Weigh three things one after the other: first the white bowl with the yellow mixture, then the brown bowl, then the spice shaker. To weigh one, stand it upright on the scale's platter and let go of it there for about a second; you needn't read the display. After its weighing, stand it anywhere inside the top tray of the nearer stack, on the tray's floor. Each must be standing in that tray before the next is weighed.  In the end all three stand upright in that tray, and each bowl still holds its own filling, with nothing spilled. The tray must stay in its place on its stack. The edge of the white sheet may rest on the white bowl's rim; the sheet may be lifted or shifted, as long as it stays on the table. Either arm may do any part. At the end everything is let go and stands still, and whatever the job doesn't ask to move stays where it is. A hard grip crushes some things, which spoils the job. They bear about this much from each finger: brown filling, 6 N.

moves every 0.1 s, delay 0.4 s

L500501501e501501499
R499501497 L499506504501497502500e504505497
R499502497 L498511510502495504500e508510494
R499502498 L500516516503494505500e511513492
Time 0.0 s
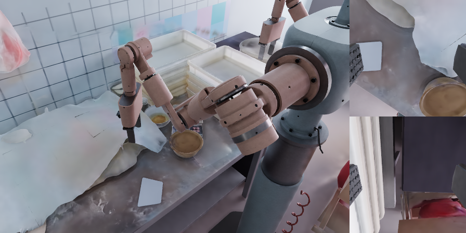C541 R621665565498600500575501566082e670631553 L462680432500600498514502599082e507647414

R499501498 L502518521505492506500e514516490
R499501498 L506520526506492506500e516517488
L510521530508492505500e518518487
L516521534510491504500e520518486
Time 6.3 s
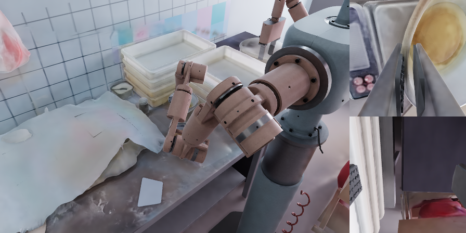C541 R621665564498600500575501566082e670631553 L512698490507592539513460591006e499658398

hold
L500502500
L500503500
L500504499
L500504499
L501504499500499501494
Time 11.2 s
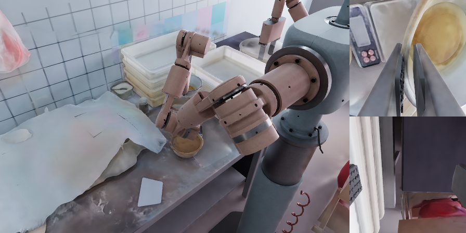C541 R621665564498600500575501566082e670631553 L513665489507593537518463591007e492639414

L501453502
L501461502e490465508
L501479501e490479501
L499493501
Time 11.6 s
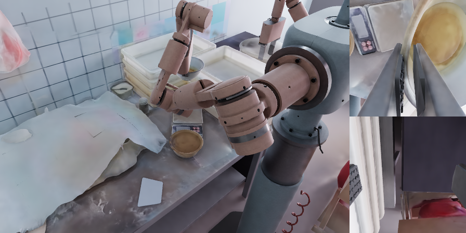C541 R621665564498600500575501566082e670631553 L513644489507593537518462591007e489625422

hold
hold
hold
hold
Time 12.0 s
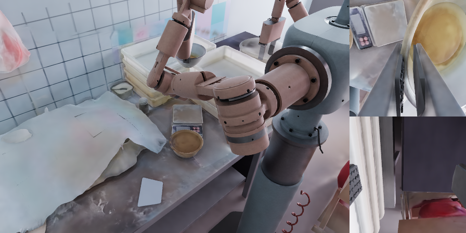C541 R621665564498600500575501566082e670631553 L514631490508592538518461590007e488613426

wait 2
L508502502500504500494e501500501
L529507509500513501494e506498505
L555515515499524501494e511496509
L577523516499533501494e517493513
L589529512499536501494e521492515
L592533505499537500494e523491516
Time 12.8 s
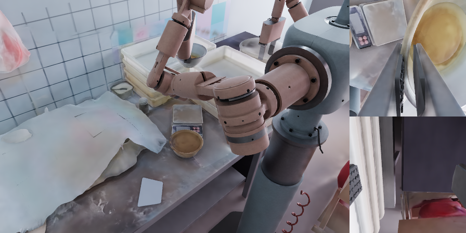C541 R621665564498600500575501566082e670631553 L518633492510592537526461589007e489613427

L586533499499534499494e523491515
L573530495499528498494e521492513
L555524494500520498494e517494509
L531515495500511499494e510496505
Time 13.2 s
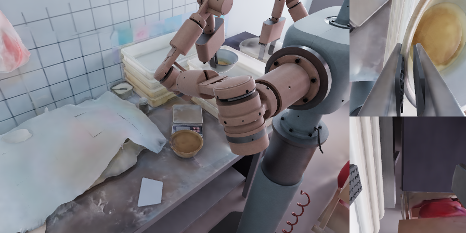C541 R621665564498600500575501566082e670631553 L549643497525593528564463567007e495611432

L512505498500504500494e505498502
L502500500
hold
hold
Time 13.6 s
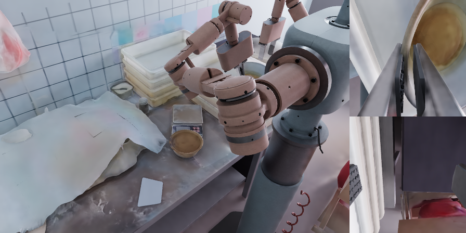C541 R621665564498600500575501566082e670631553 L577655494535592515584462539007e502608436

hold
L502506501
L504511503
L505514503e514522499
L505514503e517525499
L507513502
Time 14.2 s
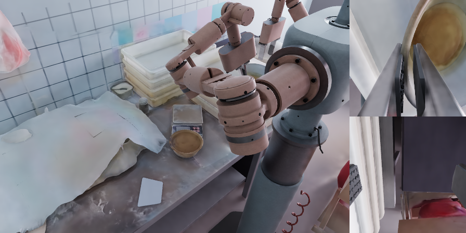C541 R621665564498600500575501566082e670631553 L578655495535592515584462538007e504608437

L504510501
L502511500
L501513500e507516496
L500515500e508518496
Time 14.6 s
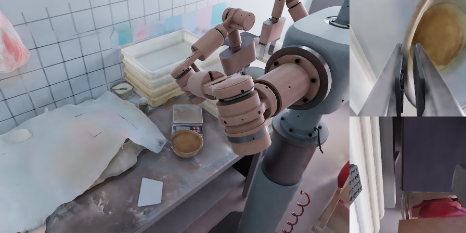C541 R621665564498600500575501566082e670631553 L580662496535592515584462538007e508615436

L502511499
L501507499
L500507500
L500506500
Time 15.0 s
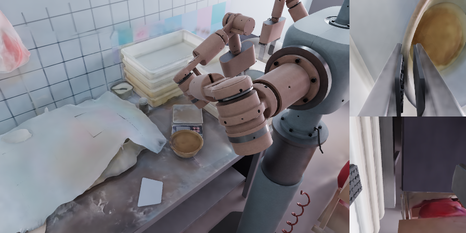C541 R621665564498600500575501566082e670631553 L579666497535593515584462538007e509618436

L500505499e506509498
L500503500e507509498
L501502499
L501501499500501499521
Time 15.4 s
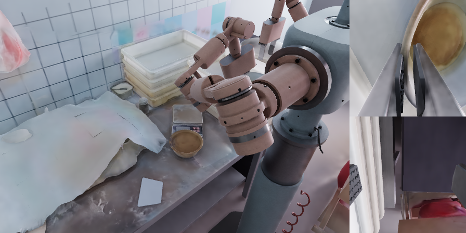C541 R621665564498600500575501566082e670631553 L581669496535592515584461538007e511622435

L501501499500501500521
L500501500499500500508
hold
hold
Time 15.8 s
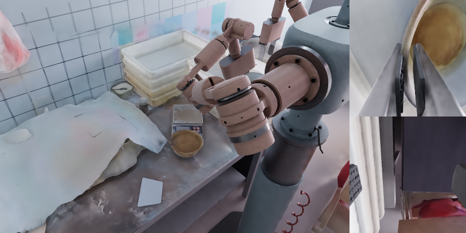C541 R621665564498600500575501566082e670631553 L580669497536592516584461537012e512624434

hold
L495488497
L490475495
L482465495
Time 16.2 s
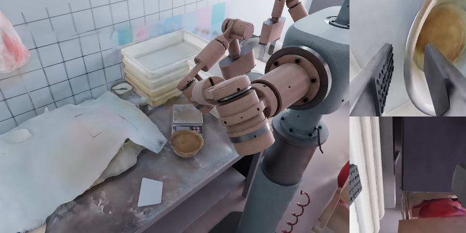C541 R621665564498600500575501566082e670631553 L580670497536592516584461537026e512624434

L476460494
L468461494
L464464495
L467472497501499500505
L471479497500499500505e478482495
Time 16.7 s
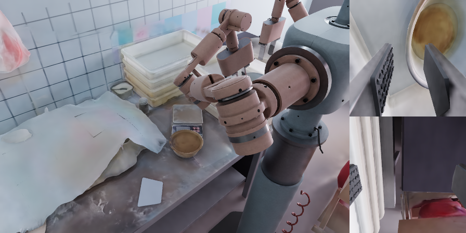C541 R621665564498600500575501566082e670631553 L575659495536592515584461537026e508619435

L484489498e486487497
L495497501
L499500501
hold
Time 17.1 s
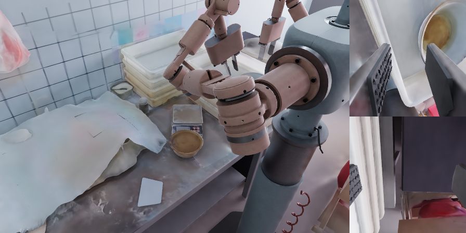C541 R621665564498600500575501566082e670631553 L562645492536592516584460537030e500612434

hold
hold
L496504499e496505497
L483515497500500497500e486517487
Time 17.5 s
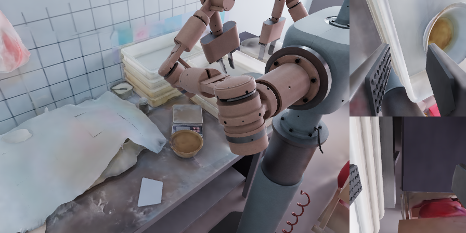C541 R621665564498600500575501566082e670632553 L559643492536592516584461538031e496610433

L466531494500500493500e473533473
L450547487500499491500e464546458
L438560476500498491500e461554443
L429570464500497492500e461555429
L426575452500496494500e465550417
L427574441500496498500e471540411
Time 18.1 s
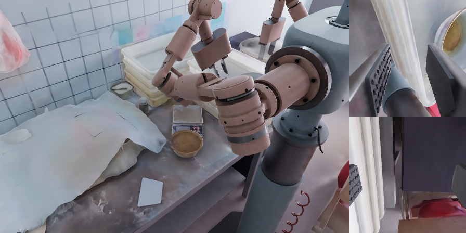C541 R621665564498600500575501566082e670632553 L547654490544589516581454536031e488621422

L431568432500497501500e477529411
L439558430500498503500e483518417
L449545436499499504500e488508430
L463532448499500504500e492501447
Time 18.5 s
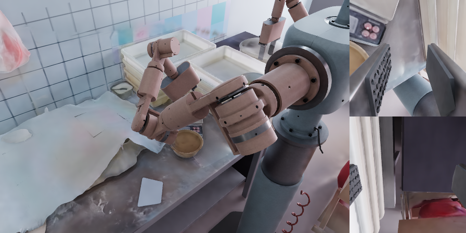C541 R621665564498600500575501566082e670632553 L521680475550585519577447535031e475638396

L478519467499500503500e496499468
L492507486e498499488
L498501497
hold
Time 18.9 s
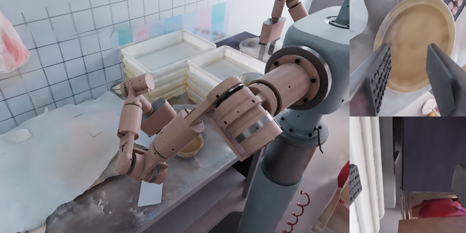C541 R621665564498600500575501566082e670632553 L498701449546586520579450535031e468646366

hold
hold
L503505502
L506510504
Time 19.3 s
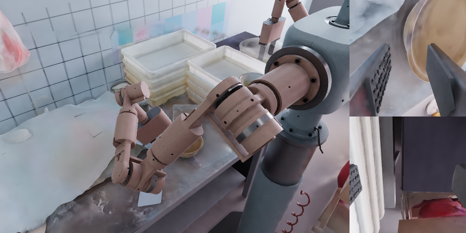C541 R621665564498600500575501566082e670632553 L494704442545587519580451535031e468646359

L508511505
L509511504
L505507502
L504507501
L505509502
L505508502
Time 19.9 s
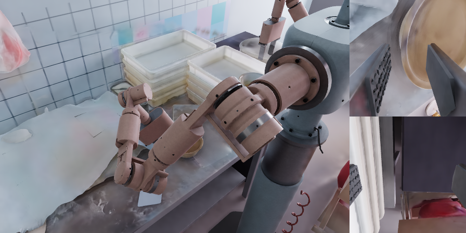C541 R621665564498600500575501566082e670632553 L497707444545587520580451535031e469647360

L504507502
L503505501
L502503500
L500501500499500499469e497497501
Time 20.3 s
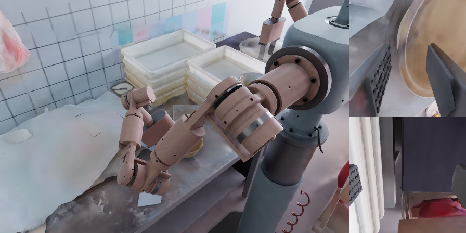C541 R621665564498600500575501566082e670632553 L499710445545587520580451535031e470649360

L500500500499500499469e497496501
L500500500500500500493
L500500501500500500495
L500500500500500500495
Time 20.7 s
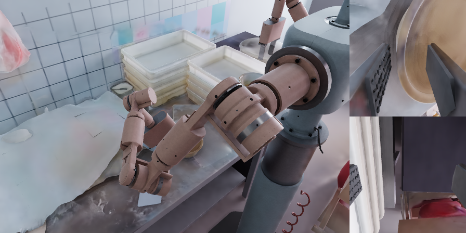C541 R621665564498600500575501566082e670632553 L500712445545587519580451535019e471650361

L500500500500500500495
L500488500
L500476500
L499465501
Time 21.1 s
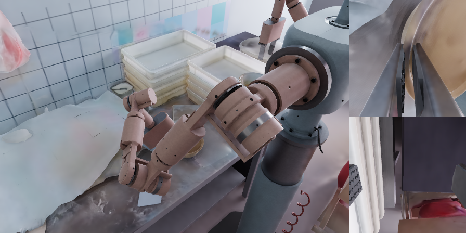C541 R621665564498600500575501566082e670632553 L500713445545587518580451535005e471649361

L499459501
L499462502
L499468502
L498483501
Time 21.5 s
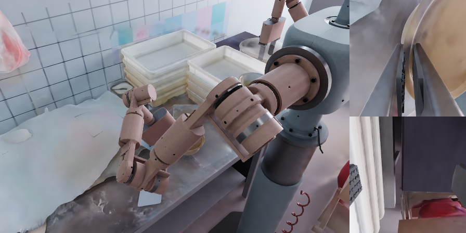C541 R621665564498600500575501566082e670632553 L500707445546587518579451536005e469647362

L498495501
hold
hold
hold
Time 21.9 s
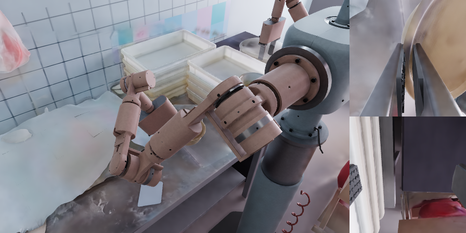C541 R621665564498600500575501566082e670632553 L500692445546587518580451536005e465642364

L501502511500497500495e503503506
L502509539500489500495e511509525
L507515571500481500495e521514545
L514515589500477500495e529514559
L520510590501479500495e534509562
L523503577502484500495e532504553
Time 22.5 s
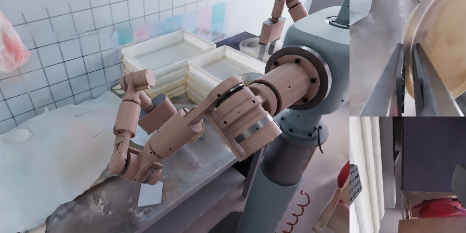C541 R621665564498600500575501566082e670632553 L499693449544588520578452540005e466642367

L518499550502490501495e522501535
L509498520501497501495e509500514
L502499505
hold
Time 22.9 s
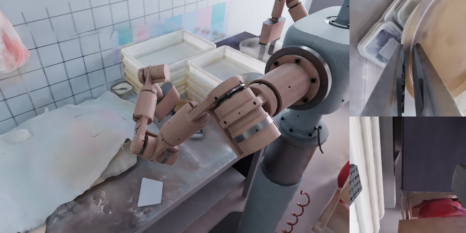C541 R621665564498600500575501566082e670632553 L505700487534588534559452565005e477647389

hold
hold
hold
L500502500
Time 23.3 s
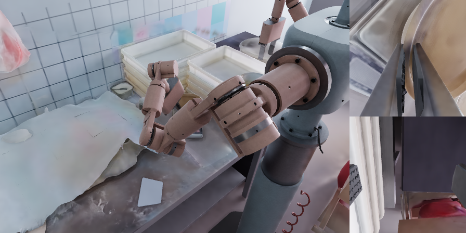C541 R621665564498600500575501566082e670632553 L507700492532588536557452566005e481647395

L500503500
L500504500501500500495
L500503500
L500503500
L500503500
L500503500
